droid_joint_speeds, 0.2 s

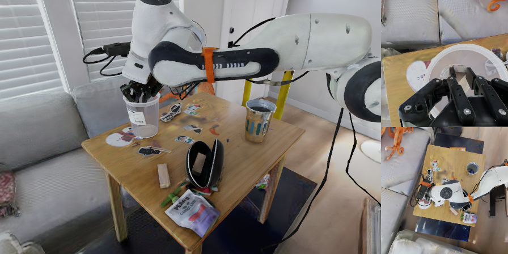R joints 4 48 16 -49 -29 116 -137, 850 135 108, 42 -13 -90, -35 -94 -2, 26. Camera 335 586 436, 48 -70 -53, -82 -57 1

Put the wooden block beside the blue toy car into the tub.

[0.01, 0.03, 0.00, 0.06, 0.01, -0.04, -0.01, 0.83]
